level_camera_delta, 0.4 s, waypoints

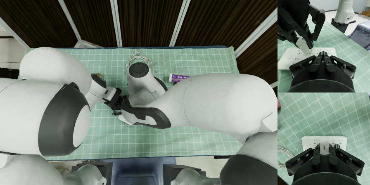R 10 765 264, 0 100 -1, -43 0 -90, 27. L -37 802 220, 70 63 -34, -43 0 -90, 1. Camera 852, 2 92 38, 100 -2 0

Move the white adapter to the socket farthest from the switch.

R489496477501500500474 L459457516508500516499
